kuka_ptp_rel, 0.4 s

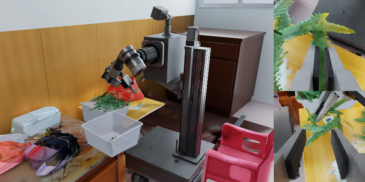R joints 124 -43 -119 -116 87 77 -33, 344 -200 271, 15 70 -70, 98 -20 1, 24. L joints -136 -112 156 -52 -71 92 91, 359 -111 178, -55 -24 -80, -41 91 0, 4. Camera -795 1445 896, 55 -76 -34, -81 -59 0

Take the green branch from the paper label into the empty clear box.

R: PTP_REL {A1 0.18, A2 0.03, A3 0.12, A4 -0.34, A5 0.16, A6 0.21, A7 0.10}
L: PTP_REL {A1 0.80, A2 2.10, A3 0.12, A4 -5.18, A5 -0.40, A6 1.16, A7 -2.63}
L: GRIP(0.0)
